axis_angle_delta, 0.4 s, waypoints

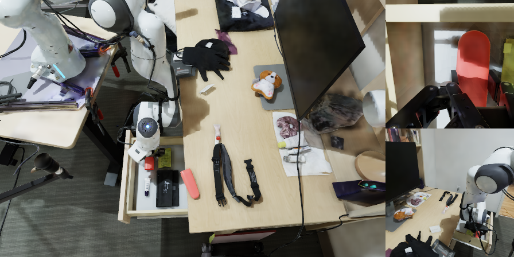R 370 -249 -182, -14 2 -99, 97 22 -13, 39. Camera 638 -613 919, -8 44 -89, 98 18 0

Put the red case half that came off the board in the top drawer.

position: -0.3 -2.0 -0.5; rotation: -1.00 -0.06 0.04 3.0; gripper: 0.0
